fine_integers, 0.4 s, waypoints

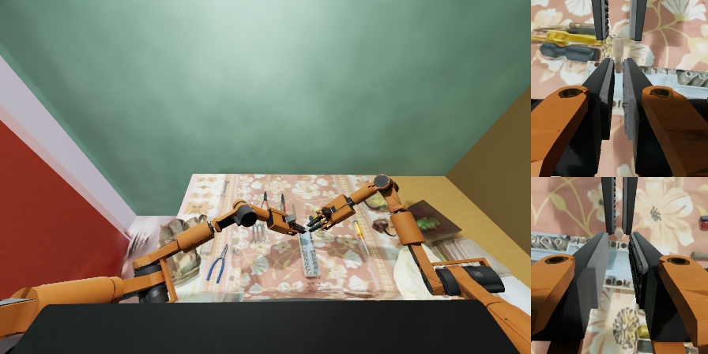R 470 -202 98, -7 63 -77, 99 12 1, 16. L 465 -162 82, 10 -75 -65, -99 -13 0, 6. Base. Camera 55 -1 791, 73 -1 -69, -1 -100 0
47000,-20170,9789,-16897,-19208,-6180,1602,46526,-16166,8166,18314,-16095,8432,619,0,0,0

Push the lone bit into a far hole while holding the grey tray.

46912,-19717,9440,-16904,-19202,-6177,1720,46511,-16171,8162,18317,-16092,8428,262,-1,6,2
